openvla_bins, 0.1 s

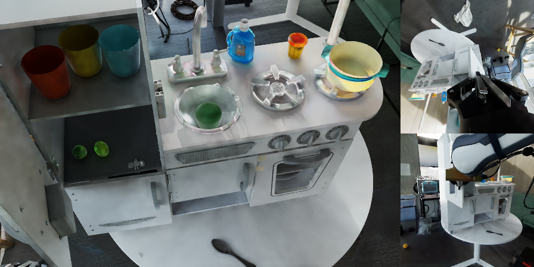R -285 238 717, 9 -7 99, -99 -14 8, 1. Camera 1200, -1 -59 -81

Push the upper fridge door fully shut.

136 125 131 128 126 126 1
